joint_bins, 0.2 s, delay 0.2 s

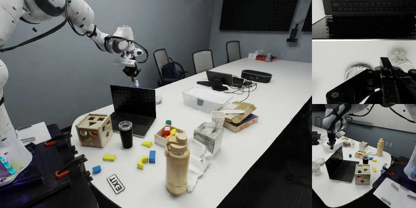R joints 34 45 -15 -85 17 139 -20, 709 295 279, 16 11 -98, -51 86 1, 0. Camera 118 -656 629, 58 69 -44, 76 -64 -2

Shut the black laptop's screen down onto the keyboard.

128 128 128 127 128 128 128 0
